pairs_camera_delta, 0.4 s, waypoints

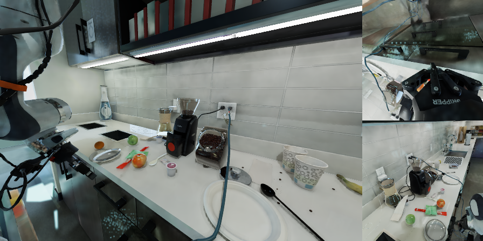R -370 231 477, 55 78 31, -68 20 71, 0. Camera 355, 4 -98 -21

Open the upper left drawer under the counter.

position x=-14 y=-1 z=+21 rotation rx=+1.0 ry=-1.0 rz=+0.4 grip=+1
